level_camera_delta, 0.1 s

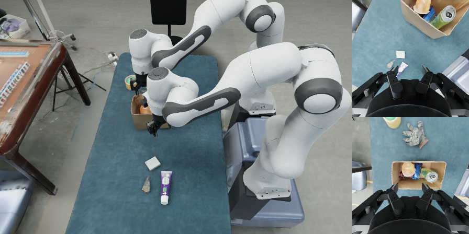R -149 855 806, -1 100 -4, 99 1 10, 72. L -57 847 579, 0 100 0, 81 0 59, 69. Camera 1101, 0 79 61, 100 0 0

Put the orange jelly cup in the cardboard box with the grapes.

R512493505504501499500 L500500500500500500499
